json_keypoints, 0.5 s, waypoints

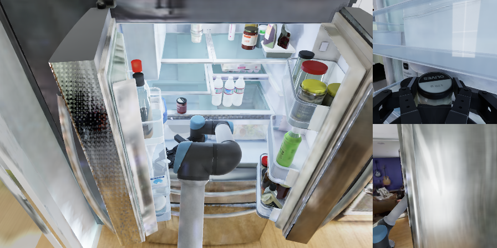R 514 269 189, -68 73 -6, 74 68 -2, 55. Camera -268 146 1106, 77 0 -64, 0 -100 0
{"arm": {"points": [595.1, 181.0, 196.2, 486.5, 243.9, 190.0, 541.4, 294.3, 188.7]}}

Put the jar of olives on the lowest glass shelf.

{"arm": {"points": [608.9, 124.8, 202.9, 515.0, 201.4, 200.9, 540.2, 224.6, 200.0]}}
